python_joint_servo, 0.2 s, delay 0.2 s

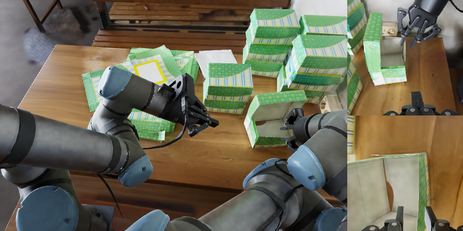R joints 41 -141 160 -121 -64 38, 312 -283 110, 44 12 -89, -89 -7 -45, 30. L joints 35 -90 148 -198 -113 19, 285 -56 190, 7 -81 -58, -100 -9 0, 0. Camera -104 4 768, 58 8 -81, 9 -100 -3
right.servo_j([0.720, -2.460, 2.784, -2.111, -1.118, 0.662])
right.gripper.move(0.030)
left.servo_j([0.612, -1.577, 2.589, -3.452, -1.969, 0.326])
left.gripper.move(0.000)

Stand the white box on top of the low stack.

right.servo_j([0.868, -2.499, 2.771, -2.126, -1.151, 1.493])
right.gripper.move(0.031)
